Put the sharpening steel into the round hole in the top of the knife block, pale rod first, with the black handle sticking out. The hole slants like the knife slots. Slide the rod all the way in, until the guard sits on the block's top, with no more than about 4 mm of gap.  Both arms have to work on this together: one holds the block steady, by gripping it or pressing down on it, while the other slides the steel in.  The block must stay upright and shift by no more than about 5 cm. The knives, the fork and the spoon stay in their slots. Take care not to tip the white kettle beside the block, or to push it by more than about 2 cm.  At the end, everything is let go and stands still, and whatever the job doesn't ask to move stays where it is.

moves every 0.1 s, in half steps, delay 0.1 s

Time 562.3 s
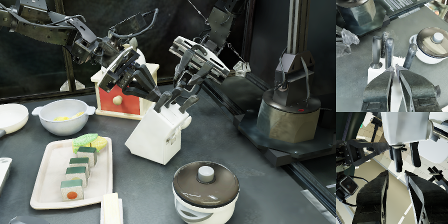C528 R510562410457512410582547467023 L497566395582553481479497402000

R499494508 L488464511502498494500
R499498508 L491468508
R499498508 L493466508
R499498508 L493466508
R498498506 L494474506
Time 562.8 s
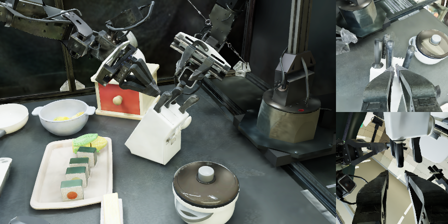C528 R510562411457512411582548467023 L496564396583552481480497402000

L495486503
L497494501
hold
hold
hold
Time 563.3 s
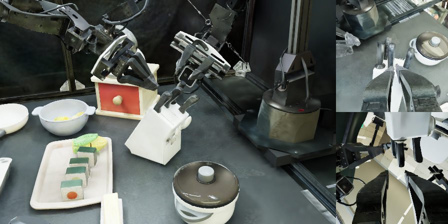C528 R510561411457512411581548467023 L496562396584552482480498402000

hold
hold
hold
hold
hold
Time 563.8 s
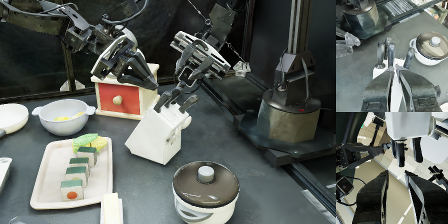C528 R509561411457512411581548467023 L496562396584552482480498402000

hold
hold
hold
hold
hold
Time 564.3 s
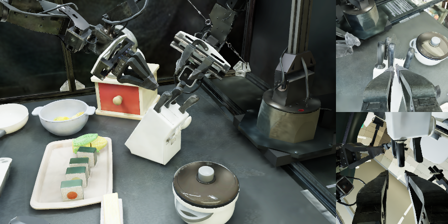C528 R509561411457512411581548467023 L496562396584552482480498402000

done
